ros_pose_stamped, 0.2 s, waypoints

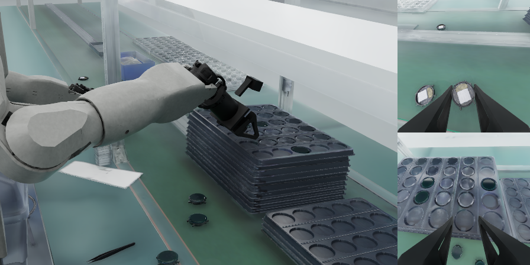R 672 -209 188, 69 10 -71, 8 -99 -6, 50. L 516 359 39, 80 14 -59, 14 -99 -5, 43. Camera 106 -1238 635, 36 86 -36, 92 -39 0
right_pose: {position: {x: 0.6716, y: -0.2094, z: 0.1875}, orientation: {x: -0.926, y: -0.027, z: -0.375, w: 0.044}}
right_gripper: {position: 0.0501}
left_pose: {position: {x: 0.5164, y: 0.3595, z: 0.0393}, orientation: {x: -0.889, y: -0.051, z: -0.452, w: 0.055}}
left_gripper: {position: 0.0427}

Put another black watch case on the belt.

right_pose: {position: {x: 0.7341, y: -0.2113, z: 0.1776}, orientation: {x: -0.923, y: -0.021, z: -0.381, w: 0.043}}
right_gripper: {position: 0.0499}
left_pose: {position: {x: 0.5160, y: 0.3597, z: 0.0374}, orientation: {x: -0.891, y: -0.049, z: -0.447, w: 0.063}}
left_gripper: {position: 0.0366}
